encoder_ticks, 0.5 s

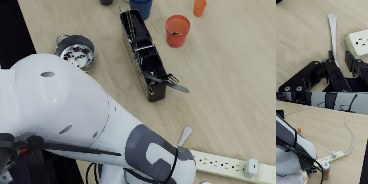R joints -7 25 -2 -138 122 150 8, 508 -33 38, 56 33 -76, 66 -74 16, 26. Camera 351 -242 998, 13 40 -91, 95 -31 0
1973,2332,2026,476,3432,3758,2144,26

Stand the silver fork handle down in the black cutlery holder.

1980,2381,2028,509,3463,3743,2114,26
